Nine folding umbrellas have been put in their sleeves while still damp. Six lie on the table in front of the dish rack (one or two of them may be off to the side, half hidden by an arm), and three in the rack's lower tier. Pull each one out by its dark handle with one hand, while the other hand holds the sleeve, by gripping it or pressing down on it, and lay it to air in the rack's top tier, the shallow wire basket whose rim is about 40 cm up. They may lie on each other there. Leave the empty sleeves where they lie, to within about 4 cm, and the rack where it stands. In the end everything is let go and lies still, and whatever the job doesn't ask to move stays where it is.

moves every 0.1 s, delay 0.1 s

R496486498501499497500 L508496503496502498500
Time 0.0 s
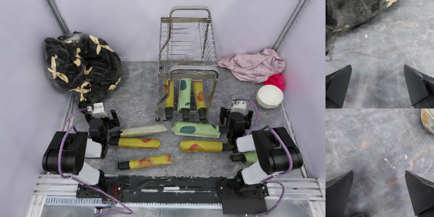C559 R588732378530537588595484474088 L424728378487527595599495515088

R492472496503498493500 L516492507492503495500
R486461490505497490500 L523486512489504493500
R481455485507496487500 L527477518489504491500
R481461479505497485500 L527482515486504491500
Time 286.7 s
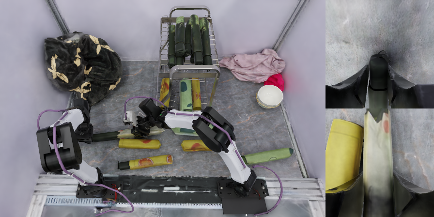C559 R460738354421560489488503599041 L401739347461592492487503599029

R504498505 L441482506501504527490
R504498505 L444482506501504527490
R504498505 L445483506501503526490
R504498504 L446483505501503526490
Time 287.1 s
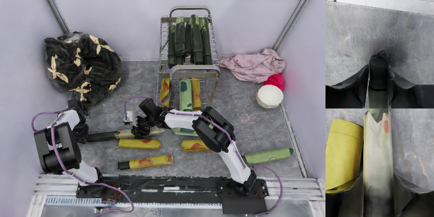C559 R460738354421560489488503599041 L396739347459591493488502599029

R504498504 L447483505500503525490
R504498504 L447483505500503525490
R504498504 L449483505500503525490
R504498504 L452483505500503524490
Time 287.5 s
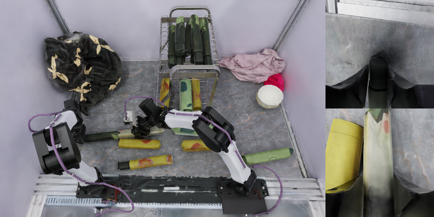C559 R460738354421560489488503599041 L392739347457590493488502599029

R504498504 L455483506500503524490
R504498504 L457483505500502524490
R504498504 L458484505500502523490
R504498504 L458484505500502523490
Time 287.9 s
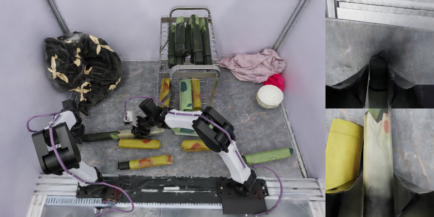C559 R460738354421560489488503599041 L391739347457590494489501599029

R504498504 L459484504500502523490
R504498504 L459484505500502523490
R504498504 L459484504500502523490
R504500505501501497490 L473489502499502523490
R504502506501501496490 L487495500499502523490
R504503507501501495490 L498500499499501523490
R503503507501501495518 L495499499499501521522
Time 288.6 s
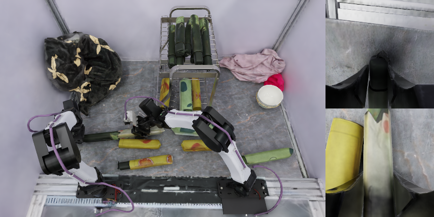C559 R460738354421561488488504599041 L391739347453588494488501599029

R500503507502502496518 L492497500500502516522
R498503507503501497518 L490498500500502511520
R495503502503500498500 L492499509506500506500
R493503498502499498500 L492500511507499504500
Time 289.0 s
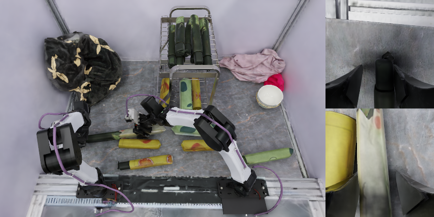C559 R463738357423563490491504600057 L392738344442581490491506599050

R493503497502498498500 L492500511507499504500
R493503497502498499500 L492500510507499504500
R496488495501497500500 L502498512507499497500
R499474495501496502500 L511497513508499490500
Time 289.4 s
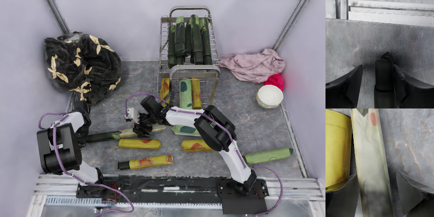C559 R464738358425566493494503600058 L392738344442581490491506599050

R500472496501496502500 L512496513508499489500
R501462495501496503500 L514497513509499485500
R500454495501496505500 L513497515510499485500
R499448496502496507500 L512497517510500485500
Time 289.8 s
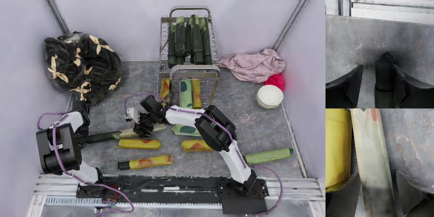C559 R466738357429570492494505600058 L393738343446584488490508599050

R495445499503496509500 L512497519510501486500
R493446500504495510500 L512497520510502487500
R491450499504495510500 L511497520510502488500
R491455498503495509500 L510497521510502489500
